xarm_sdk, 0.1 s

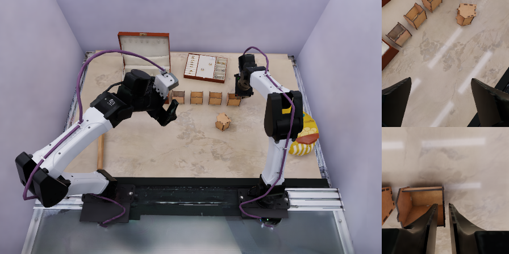R 460 -235 53, 43 -4 -90, -2 -100 4, 15. L 257 77 248, 50 -62 -61, -77 -64 3, 86. Camera -193 -7 960, 47 0 -88, 3 -100 2
right.set_servo_cartesian([459.6, -234.5, 52.7, 177.7, -25.8, 0.1])
right.set_gripper_position(151)
left.set_servo_cartesian([257.2, 77.3, 247.6, 177.6, -52.6, -48.4])
left.set_gripper_position(836)

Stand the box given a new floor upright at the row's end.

right.set_servo_cartesian([456.3, -234.6, 85.1, 177.8, -25.1, 0.0])
right.set_gripper_position(154)
left.set_servo_cartesian([264.1, 73.2, 245.4, 177.6, -52.5, -44.2])
left.set_gripper_position(843)
